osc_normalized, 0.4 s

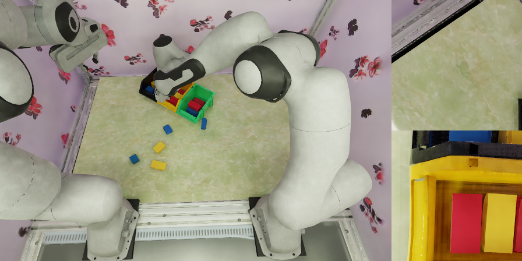R 532 97 112, 4 -3 -100, 86 -51 5, 57. L 499 390 313, -1 0 -100, 83 -56 -1, 37. Camera -115 1 851, 51 -1 -86, -2 -100 0

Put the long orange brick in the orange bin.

[-0.359, 0.019, 0.001, 0.001, 0.011, 0.085, -0.44, 0.000, 0.000, 0.000, 0.000, 0.000, 0.000, 0.03]
